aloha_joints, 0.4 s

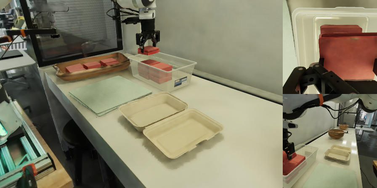R joints -23 55 44 -72 -39 113 118, 741 76 147, -1 0 -100, 100 -10 -1, 77. Camera 25 -689 409, 58 68 -45, 75 -66 -5
[-0.395, 0.961, 0.761, -1.265, -0.672, 1.977, 2.068, 0.87]

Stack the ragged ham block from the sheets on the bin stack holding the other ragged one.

[-0.391, 0.991, 0.749, -1.270, -0.689, 2.009, 2.075, 0.42]
